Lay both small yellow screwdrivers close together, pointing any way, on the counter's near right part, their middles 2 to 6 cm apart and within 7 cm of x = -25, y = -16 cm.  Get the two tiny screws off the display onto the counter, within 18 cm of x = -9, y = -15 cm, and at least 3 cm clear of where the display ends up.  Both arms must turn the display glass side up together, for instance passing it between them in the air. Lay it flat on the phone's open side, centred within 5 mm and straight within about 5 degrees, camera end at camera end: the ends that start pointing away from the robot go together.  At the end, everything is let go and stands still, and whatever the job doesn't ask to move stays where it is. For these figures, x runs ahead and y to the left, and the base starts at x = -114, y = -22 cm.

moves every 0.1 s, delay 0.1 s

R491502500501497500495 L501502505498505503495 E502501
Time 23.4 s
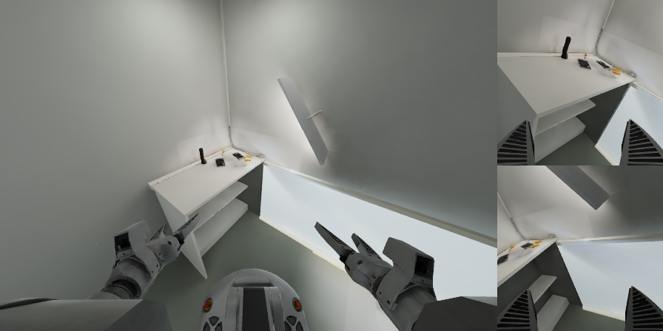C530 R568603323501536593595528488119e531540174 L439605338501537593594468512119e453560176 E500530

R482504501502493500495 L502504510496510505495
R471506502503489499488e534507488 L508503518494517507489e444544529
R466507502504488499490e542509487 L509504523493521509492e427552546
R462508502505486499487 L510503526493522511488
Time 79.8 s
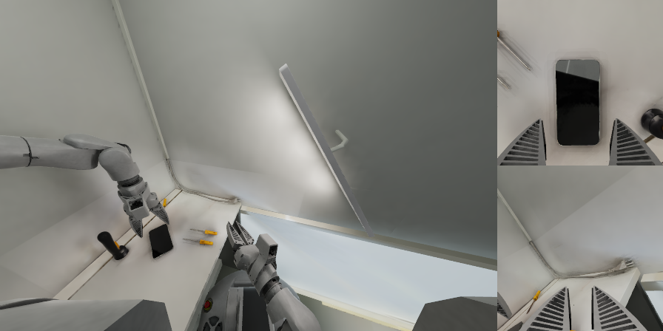C530 R482631340448510585577549541029e557594194 L401639343500600499421500438088e383508275 E500530

hold
hold
hold
hold
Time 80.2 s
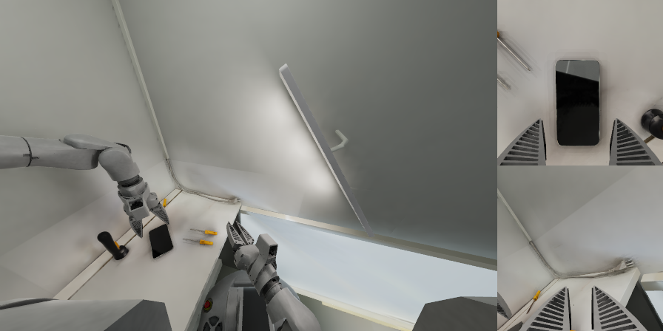C530 R482631340448510585577549541029e557594194 L401639342500600499421500438088e383508275 E500530

hold
hold
hold
hold
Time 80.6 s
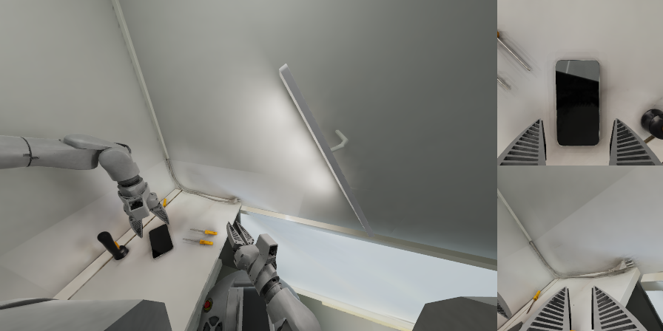C530 R482631340448510585577549541029e557594194 L401639342500600499421500438088e383508275 E500530

done
